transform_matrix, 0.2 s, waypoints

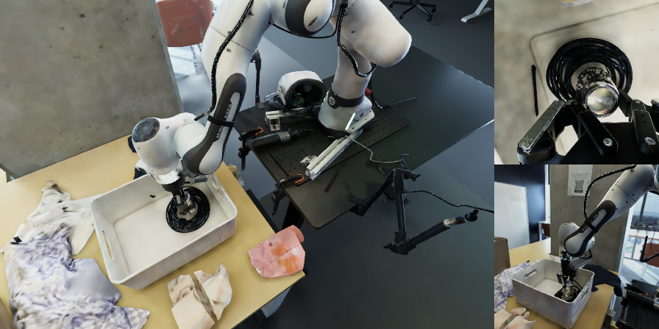R 658 21 102, -5 0 -100, 14 99 0, 52. Camera 669 495 868, -28 -53 -80, -88 47 0
matrix: -0.988 0.142 -0.055 0.658 0.142 0.990 0.005 0.021 0.055 -0.003 -0.998 0.102; gripper: 0.052

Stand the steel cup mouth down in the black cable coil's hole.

matrix: -0.988 0.144 -0.053 0.660 0.143 0.990 0.005 0.021 0.053 -0.003 -0.999 0.101; gripper: 0.012
